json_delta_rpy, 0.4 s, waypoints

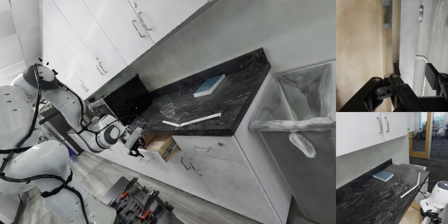R 387 276 -66, 18 7 -98, -98 -4 -19, 42. Camera 120 -692 382, 50 81 -30, 62 -58 -53

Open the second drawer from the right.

{"arm": {"position": {"x": -46.1, "y": -5.8, "z": 5.0}, "rotation": {"roll": -2.7, "pitch": 5.2, "yaw": 0.0}, "grip": 0.48}}
